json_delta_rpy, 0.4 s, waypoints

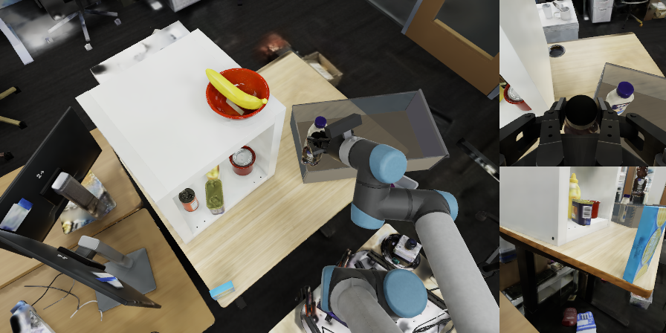R 445 -117 301, 72 -16 -67, -22 -98 0, 36. Camera 191 358 1106, 34 -29 -89, -64 -76 0

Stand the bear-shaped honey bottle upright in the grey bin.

{"arm": {"position": {"x": 5.6, "y": -154.5, "z": -83.0}, "rotation": {"roll": 0.0, "pitch": 0.0, "yaw": -2.0}, "grip": 0.00}}
